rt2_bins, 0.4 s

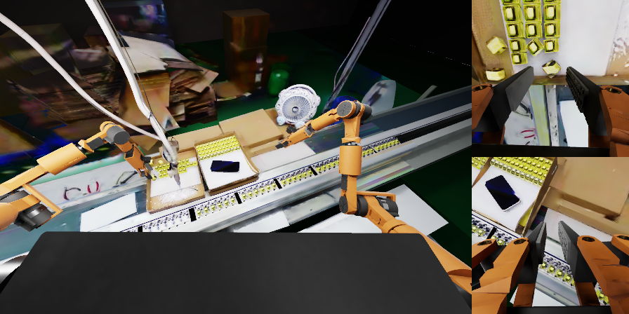R 584 -220 339, 32 38 -87, 76 -65 0, 18. L 513 455 187, 2 -5 -100, -96 -28 -1, 48. Base. Camera 55 -2 921, 61 0 -79, 0 -100 1

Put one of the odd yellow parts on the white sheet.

0 128 128 128 128 128 128 190 129 127 122 127 128 128 81 128 128 128
